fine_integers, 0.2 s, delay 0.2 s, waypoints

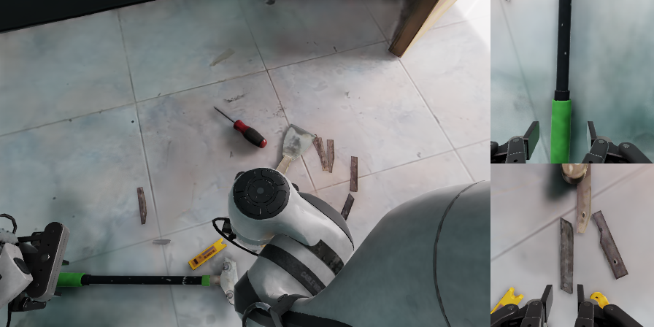R 253 -52 42, 0 0 -100, -51 -86 0, 31. L 291 361 69, -14 -3 -99, -96 25 12, 58. Camera 148 -5 755, 38 -10 -92, -28 -96 -1
25341,-5199,4204,30252,-8367,34,3149,29098,36104,6903,18422,-23807,-867,5840

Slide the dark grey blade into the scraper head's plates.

25306,-5195,4212,30264,-8398,-3,3152,29093,36183,6381,17996,-24157,-937,5820
